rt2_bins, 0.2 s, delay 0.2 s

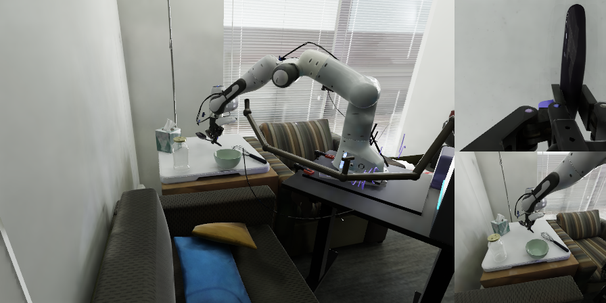R 780 75 58, 12 -1 -99, 11 99 0, 17. Camera -276 1161 584, 61 -70 -36, -75 -66 1

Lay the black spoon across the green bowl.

0 108 138 131 128 129 128 254
